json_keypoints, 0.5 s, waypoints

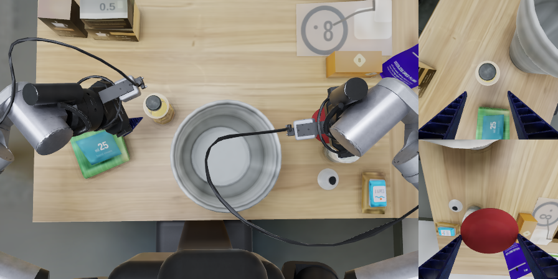R 356 -325 312, 3 -8 -100, 99 14 1, 91. L 406 154 293, 21 -46 -86, -91 -42 0, 67. Camera 278 -12 1111, 5 -2 -100, -1 -100 2
{"right": {"points": [352.6, -315.3, 432.0, 300.8, -332.4, 311.7, 410.5, -317.2, 313.3]}, "left": {"points": [380.8, 209.9, 396.5, 367.2, 136.0, 293.4, 445.7, 172.4, 293.3]}}

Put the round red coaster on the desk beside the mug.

{"right": {"points": [357.9, -353.5, 260.4, 306.0, -359.5, 140.6, 409.5, -366.4, 141.0]}, "left": {"points": [380.9, 210.1, 396.4, 367.5, 136.3, 293.4, 445.4, 172.3, 293.2]}}
